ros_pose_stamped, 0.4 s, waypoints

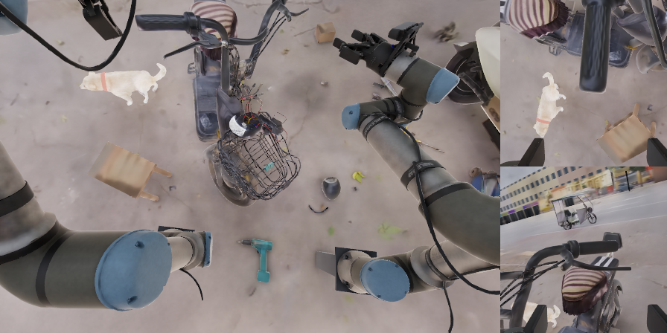R 689 -184 940, 69 71 -12, 68 -70 -23, 87. L 462 352 1160, 38 23 -90, -79 -43 -44, 88. Camera 72 9 1457, 31 8 -95, 11 -99 -5
right_pose: {position: {x: 0.6888, y: -0.1841, z: 0.9397}, orientation: {x: -0.720, y: -0.210, z: -0.576, w: 0.326}}
right_gripper: {position: 0.0872}
left_pose: {position: {x: 0.4623, y: 0.3519, z: 1.1604}, orientation: {x: -0.839, y: 0.494, z: -0.108, w: 0.198}}
left_gripper: {position: 0.0876}

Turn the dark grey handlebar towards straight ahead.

right_pose: {position: {x: 0.6889, y: -0.1841, z: 0.9399}, orientation: {x: -0.720, y: -0.210, z: -0.576, w: 0.326}}
right_gripper: {position: 0.0873}
left_pose: {position: {x: 0.4699, y: 0.3340, z: 1.1794}, orientation: {x: -0.805, y: 0.542, z: -0.093, w: 0.222}}
